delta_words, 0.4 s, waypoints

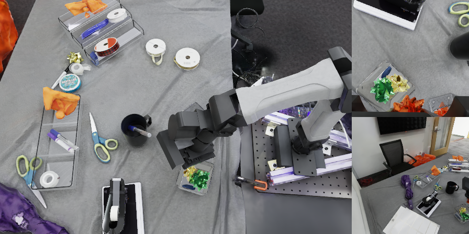R 62 741 262, -33 94 -9, -44 -7 89, 46. Camera 886, 1 89 45, 100 -1 0

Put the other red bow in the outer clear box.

R left 3 up 6 away 59 tipnear 2 cw 31 tipleft 3 close 2
